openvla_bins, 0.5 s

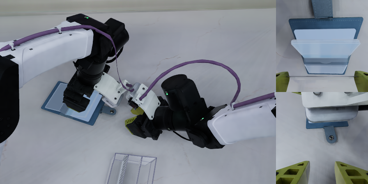R -17 66 754, -76 4 65, 41 -74 53, 32. L -146 -1 785, -28 43 86, -36 78 -51, 85. Camera 710, 0 -58 -82

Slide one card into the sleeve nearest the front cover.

128 128 128 128 128 128 85 128 132 134 128 128 128 220
